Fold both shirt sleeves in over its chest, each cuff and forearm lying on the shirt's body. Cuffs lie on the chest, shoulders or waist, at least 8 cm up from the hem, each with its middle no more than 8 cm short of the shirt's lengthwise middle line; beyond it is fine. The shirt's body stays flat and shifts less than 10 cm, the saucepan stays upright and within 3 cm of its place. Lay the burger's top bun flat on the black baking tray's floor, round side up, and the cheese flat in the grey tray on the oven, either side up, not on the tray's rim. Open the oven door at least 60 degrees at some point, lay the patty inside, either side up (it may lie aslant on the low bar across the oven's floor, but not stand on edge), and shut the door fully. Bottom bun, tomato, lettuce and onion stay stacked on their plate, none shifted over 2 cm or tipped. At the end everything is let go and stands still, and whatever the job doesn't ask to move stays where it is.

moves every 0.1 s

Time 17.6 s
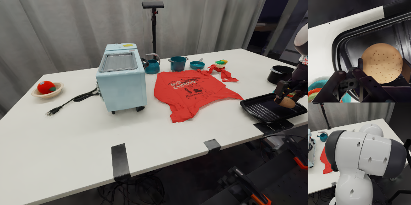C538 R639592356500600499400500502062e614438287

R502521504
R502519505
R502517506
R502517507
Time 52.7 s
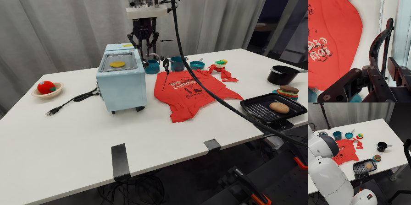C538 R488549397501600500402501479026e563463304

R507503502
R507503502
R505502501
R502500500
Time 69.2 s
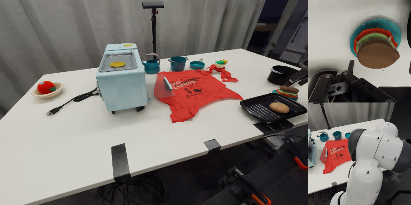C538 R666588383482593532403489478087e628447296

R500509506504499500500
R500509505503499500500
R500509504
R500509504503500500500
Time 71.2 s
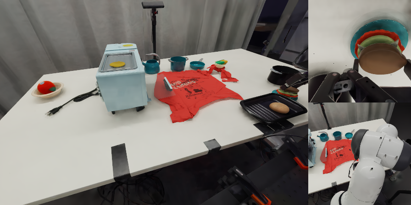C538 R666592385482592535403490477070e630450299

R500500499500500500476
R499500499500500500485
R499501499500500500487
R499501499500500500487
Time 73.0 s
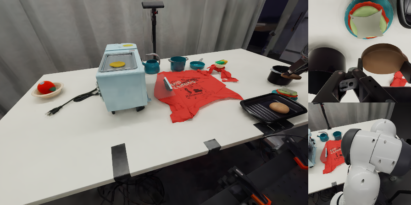C538 R661575388484591538403492476063e623442291

R495491487496500502490
R498494489496500502490
R498494491497500502490
R498492495
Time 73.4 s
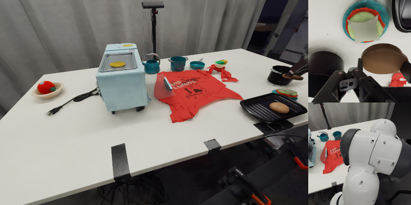C538 R661576386483592536403491476063e622441290

R497492497
R497494499
R498497499
hold
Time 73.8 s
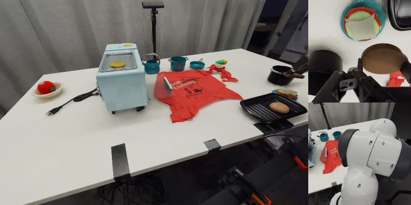C538 R660573385482592535403490476063e621440288

hold
R501502500
R501502501
R501501502
R501501502
R501501502
R501501502
R501501502
R501501502
R501501502
R501501502
R501501502
R501501502
R501501502
R491501509500497500490e500502505
R462501528502487502490e496505512
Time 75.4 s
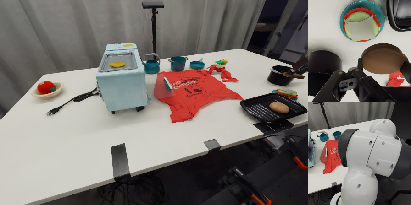C538 R659573386481592535404490475063e620441289

R417500553505474504490e489510524
R364497575508459508490e480516535
R388498561507468507490e483514530
R356496562510461510490e476519536
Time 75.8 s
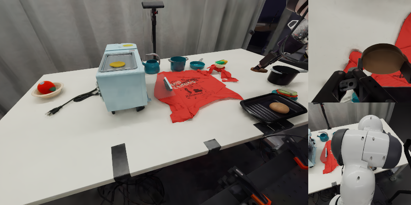C538 R624572402465589530418487444063e615443295

R403498540508472508490e485515526
R359493540511461513490e475520532
R398494528509471510490e482516524
R346488524512461515490e469521529
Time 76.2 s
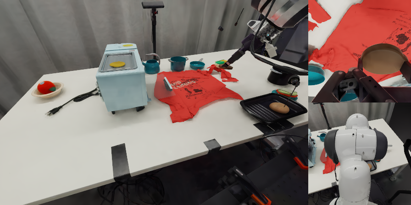C538 R586570410448583520445485418063e607447302

R387491516509471511490e477517522
R344485505512462516490e465522525
R390489502509473513490e475517518
R359483488511466517490e466521519
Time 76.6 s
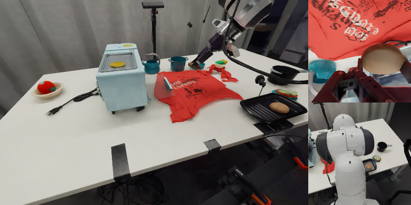C538 R544567409434575506478488403063e598451307

R347479474512463519490e461523518
R383482480510472516490e470519514
R393484477509475515490e470519512
R426487482507482513490e479515509
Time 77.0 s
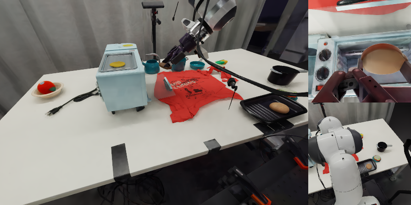C538 R507562399426566489510496401063e588456310

R455490492505489511490e489512508
R479493501503495508490
R492494505501498506490
R497494506501499505490
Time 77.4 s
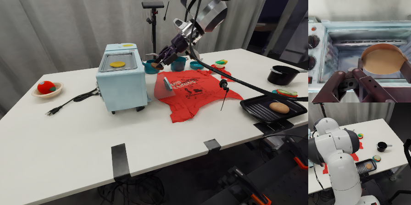C538 R499561397424563486517498402063e585457311

R496494505501499505490
R496495504501499504490
R496497503500500504490
R498498502
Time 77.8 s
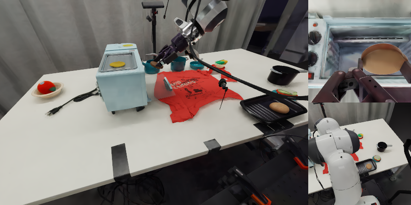C538 R499560398422561486518500402063e585458311

hold
hold
hold
R488509497
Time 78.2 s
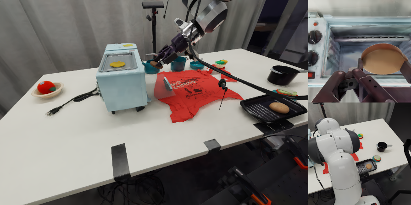C538 R498560398421560485518500402063e585459312

R476518495
R468525494
R462531495
R460534498502501498490
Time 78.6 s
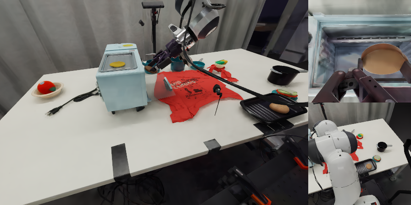C538 R490566395421558483519498402063e582462314

R463532500502502498490
R463531501502502498490
R464529502502502498490
R467527502502502498490
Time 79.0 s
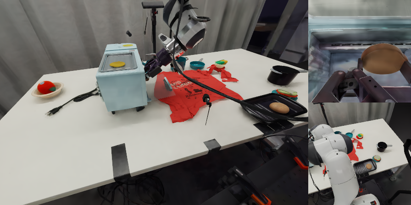C538 R479574392421559483520498402063e577469317

R474521504502502498490
R477517504502503499490
R480513505502503499490
R482510504502503499490
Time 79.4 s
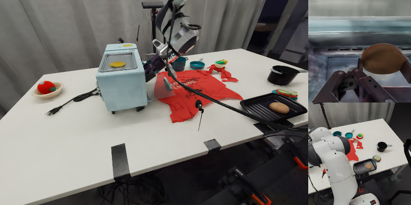C538 R473579392421559483520499402063e574473318

R484509504502503498490
R487508504502503498490
R489508504501503498490
R490508503501503498490
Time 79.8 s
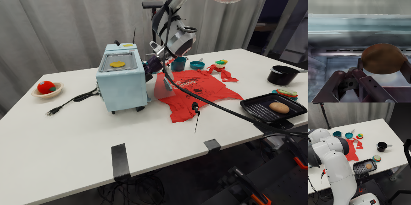C538 R470580391421558483520499402063e572475319

R490509503501503498490
R490510503501503498490
R491509503501503498490
R493507504501503498490
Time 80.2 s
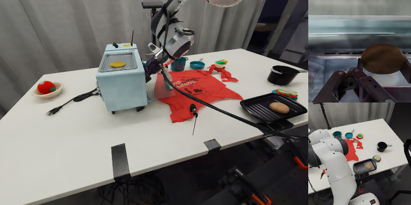C538 R468582391421558483520499402063e571477319

R495505504501503498490
R496503504501503498490
R496503504501503497490
R496502503501503497490
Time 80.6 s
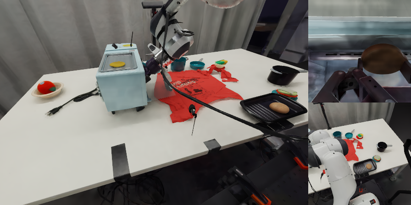C538 R467583392421559484519500402063e571478319

R497502502501502498490
R498502501
hold
hold
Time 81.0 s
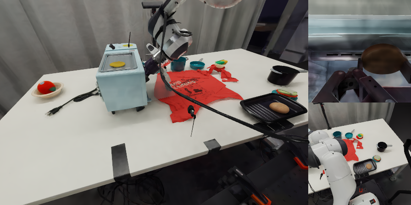C538 R466583392421560486518500402063e570478319

hold
hold
R501500500500500500519
R501500500500500500519
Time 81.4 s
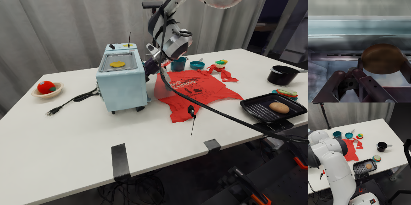C538 R466583392421560486518500402067e570478319

R501500500500500500519
R501500500500500500511
hold
hold
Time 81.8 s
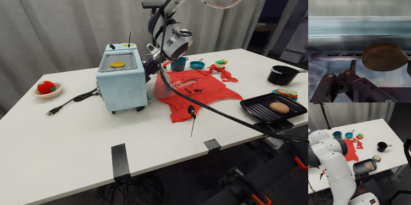C538 R467583392421560486518500402082e570478319

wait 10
R512490501
R524480502
R537474502
R546470499
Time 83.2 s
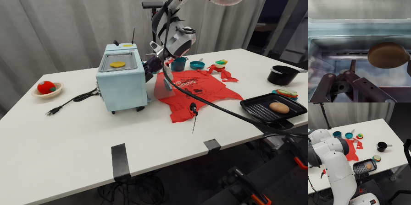C538 R471581396421560488515501401082e573476319

R551469493499497499500
R554473487499496499486
R555477482500496498486
R552482479500496498488
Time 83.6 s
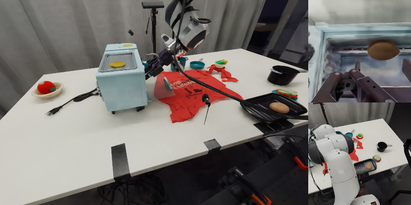C538 R485574398420559489514500401068e579469318

R552485474500496497474
R552487472500495497476
R549489472501495497478
R551489471501496497464
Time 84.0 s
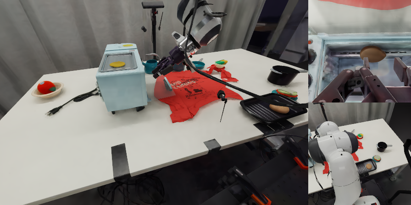C538 R498573396422561488515500401044e585462314

R552489471501496497474
R548489472500496498475
R549494472500496498465
R549499471501496498475
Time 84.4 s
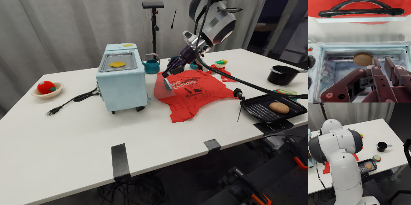C538 R511573392423563488515499401011e589457311

R544501473501497498484
R541509473500497499494
R539514473500497500500
R537519474500496501500
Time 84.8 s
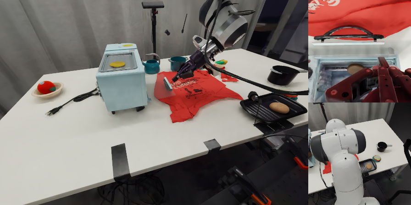C538 R522578388425565488515499401000e592455310

R532526475500497501500
R527531478501497502500
R518527482501498502500
R504526487
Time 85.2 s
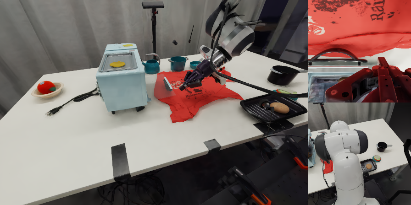C538 R530588382426565486517498402000e594457312

R493523492
R490516496
R485512498
R483508500
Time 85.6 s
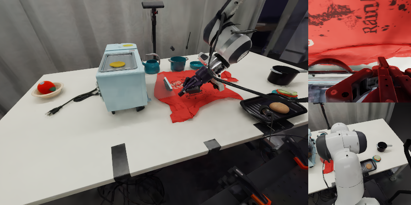C538 R528593379425565485518497402000e593460315

R482505502
R486503504
R487502505
R489501505
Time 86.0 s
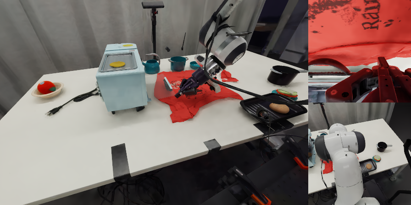C538 R524595378425565485518498402000e591460315

R489500505
R488500504
R488500504
R489500504
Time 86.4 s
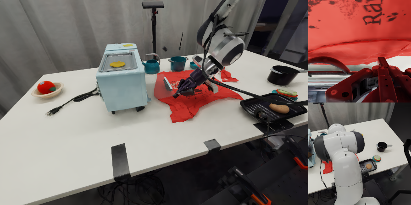C538 R521595378425565485518498402000e591461315

R492500505
R495500505
R496500506
R497500506
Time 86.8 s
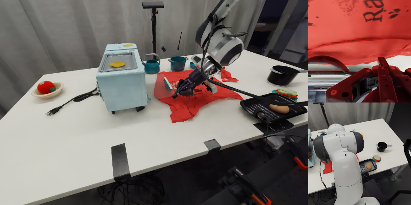C538 R520595377425565485519498402000e590461315

R497500506
R498500504
R499500503
hold
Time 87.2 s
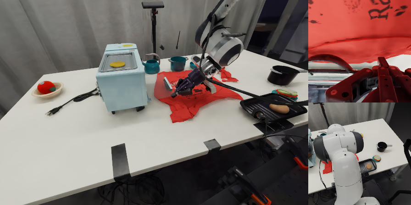C538 R519595379425564486517500402000e590461315

hold
hold
R499485499
R496470498
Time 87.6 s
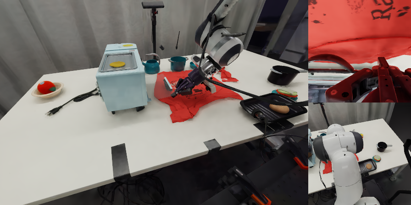C538 R519594379425564487518501402000e589461315

R491456497
R488445494
R482438489
R477436484497499500500
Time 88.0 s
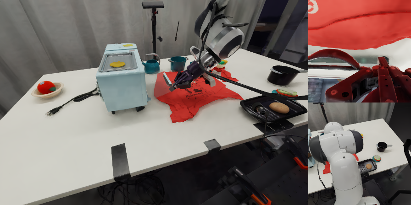C538 R517585381424565489517503401000e589456311

R470437483497499500500
R465440482497499500500
R461447482497499500500
R459454482497499499500
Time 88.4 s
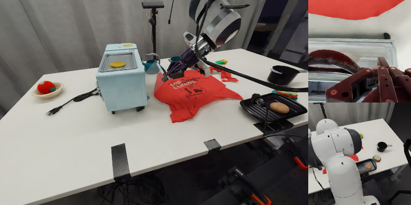C538 R506570379424564488517503402000e587450304

R461465482497499499500
R465473484497499499500
R471480486497500498500
R479486489497500498500
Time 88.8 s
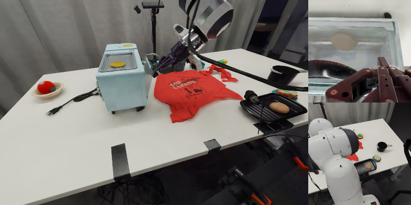C538 R495564376424563487518502402000e584448300

R483489491497500498500
R486491492
R488492493
R489493494
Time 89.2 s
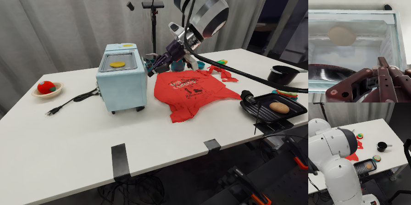C538 R491562375424563487518501402000e583448300

R491494494
R491495495
R490496495
R490496495
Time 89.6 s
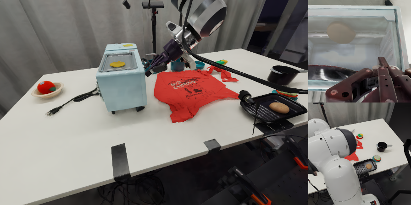C538 R489561374424563487518501402000e582448300

R492497495
R494498496
R496498497
R496498497
R496498497
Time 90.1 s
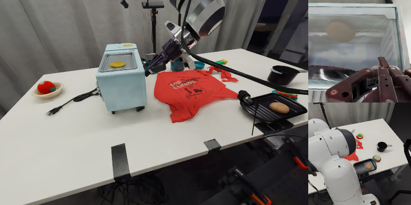C538 R488561374424563487518501402000e582448299

R496498497
R496498497
R496498497
R496498497
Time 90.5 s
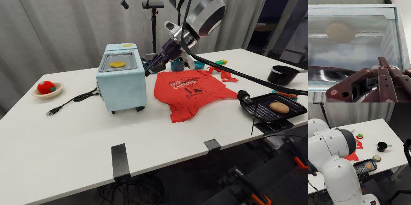C538 R488561374424564487517500402000e582448299

R496498497
R511500494500499498500
R526501491501499497500
R534502489501498496500
R540508482503496489514
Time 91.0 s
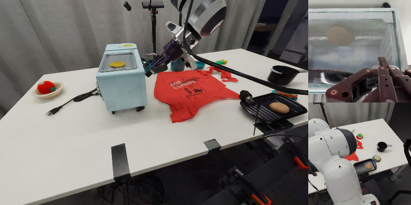C538 R491562374426565487518500402001e583448299

R540511474505494482514
R537514468507494477523
R534514464507494474513
R533514462508494473522
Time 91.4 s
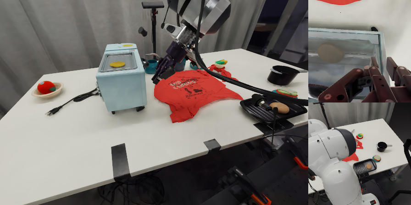C538 R498567369439578487524502403022e582445295

R534515463508494473514
R536515464508494474522
R538516465507495474515
R539516467507495474522
